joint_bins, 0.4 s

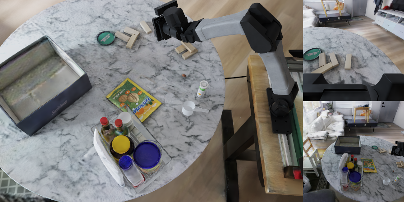R joints -29 129 88 10 22 12, 488 -336 53, 51 -72 -47, -81 -59 1, 49. Camera 468 454 905, 4 -46 -89, -100 -7 -1

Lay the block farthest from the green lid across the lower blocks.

130 146 158 112 132 130 167
